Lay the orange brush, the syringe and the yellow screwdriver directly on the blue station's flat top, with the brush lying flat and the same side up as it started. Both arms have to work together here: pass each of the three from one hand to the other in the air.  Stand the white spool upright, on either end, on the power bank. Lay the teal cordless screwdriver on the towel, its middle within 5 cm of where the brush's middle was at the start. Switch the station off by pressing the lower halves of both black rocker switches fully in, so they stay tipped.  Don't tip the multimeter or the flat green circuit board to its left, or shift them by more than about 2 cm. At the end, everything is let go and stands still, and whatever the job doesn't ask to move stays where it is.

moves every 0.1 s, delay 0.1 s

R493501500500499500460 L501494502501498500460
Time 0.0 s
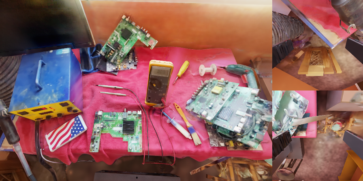C561 R629584278500600502600501498096e655569234 L365598287500600497570498429096e335574238

R485503501501498500460 L502488504501495499460
R468506502502496500463 L504475509503489499460
R454508501502494501475e479504508 L505463513504484498460
R442510502503492501491e473505509 L516456514507478497460
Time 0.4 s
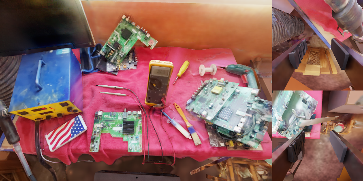C561 R617586279499600504600501504039e647571236 L366588290502600501580499441028e341572244

R436512503503491500500 L525452514509473497472e531487535
R433516502503491501500 L538469506513472497493e539498519
R434519502503491501500 L546487498516472499500
R436523501503491501500 L554500490516473499500
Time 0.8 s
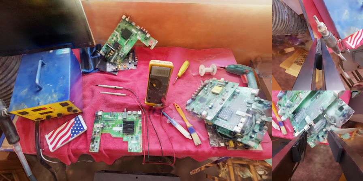C561 R589593281497600509598501518037e633574238 L378575294501598520597504476000e364572248

R437525501503491501500 L569508479517467497500e710510423
R438529500503491500500 L572520467519461498500e715495369
R439531500503490500500 L571530455520457501500e656505336
R446528500503491501500e476504495 L556547442523460508500e583515296
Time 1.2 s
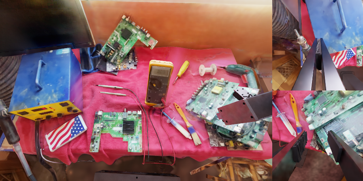C561 R562605284495599514595501531037e619577237 L398578294497590543599498510000e401579221

R453525500503493501500 L543555443527469512500e509514295
R469517500501495500500 L528552457522483510500e459508357
R481510499500497500500 L517548470516490508500e445506425
R491505500 L507531484511494506500
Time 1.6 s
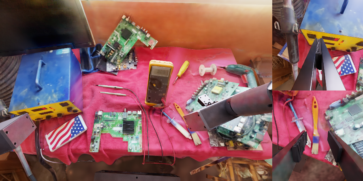C561 R548613285493599516592500538037e612578236 L410599277468569565590499544000e404584168

R498501500 L503518491506497504500
L501508496503498501500e484505503
L500502499e488506508
hold
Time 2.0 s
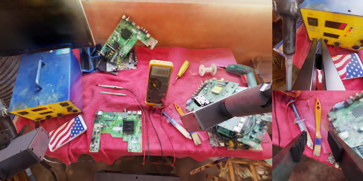C561 R547613285493599516592500538037e611578235 L411603275465564568589500546000e394585163

hold
hold
R500507500 L494502502
R500513499 L488503505
R500524498 L477505510e474510517
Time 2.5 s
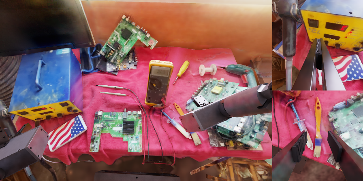C561 R547616285493598516592501538037e611579234 L408604276465564568589499546000e391587165

R500533498 L469507514e465512521
R501528498 L478503515
R501519498 L489501513
R500513499 L495500510
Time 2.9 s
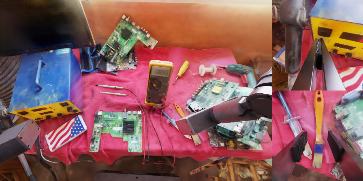C561 R547627284493598516592501538037e613582230 L400606282465564568589499546000e383590171

R500510500 L497500507
R500506500500501500464 L499500504e495502509
R501502499500501500464 Le494502508
R500500499500500500488
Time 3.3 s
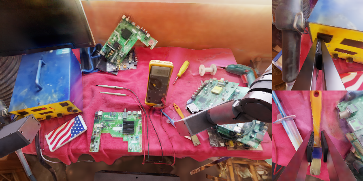C561 R547629284493598516593500537000e613582229 L399606284465564568589500546000e382590174

hold
hold
hold
R500498500 L502501495
R500495500 L503502491499500501500
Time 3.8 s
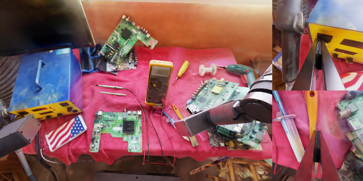C561 R547629284493599516593500538000e613582229 L399606283465564568589499546000e382590174

R499493500500500500529 L502504497
R497492499501500500529 L501505505
R496491499501500500512 L499503507
R496491499 L498500506
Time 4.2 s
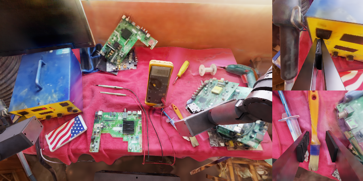C561 R546626284493598516593500538030e613582230 L400607284464564568589501546000e382590174

R498494500 L499500503
Le495501503
Le495501503
hold
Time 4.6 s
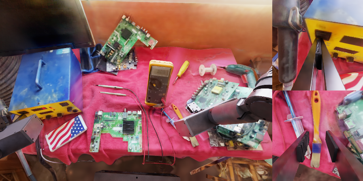C561 R546624283493598516593500538030e612582230 L400607284464564568589501546000e381591176

hold
hold
R501505499 L502500494
R501509499 L504500487
R501511499 L523500494
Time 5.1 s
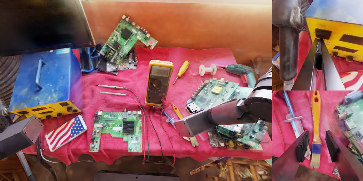C561 R546626283493598517593500538030e612582230 L400607282464564568589501546000e384590176

R501512499 L541500504
R500510499 L554498512
R500508499 L560498517e533497538
R500504499499500500471 L554498517e525496540
